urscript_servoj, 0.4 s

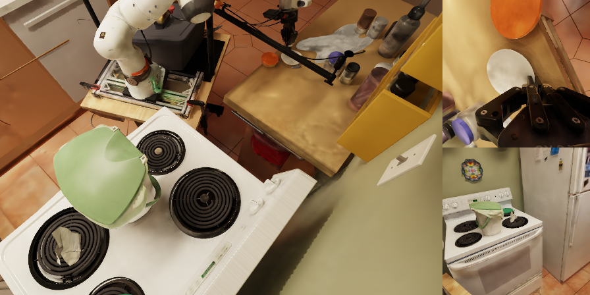R joints 94 50 44 -80 -66 100 33, 647 308 22, 25 -44 -86, -42 75 -50, 7. Camera 572 -672 826, -11 44 -89, 97 26 1
servoj([1.6485, 0.8766, 0.7725, -1.3885, -1.1507, 1.7430, 0.5744])
rq_move(235)

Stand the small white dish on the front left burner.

servoj([1.6130, 0.7777, 0.8156, -1.3479, -1.0855, 1.6501, 0.4792])
rq_move(254)
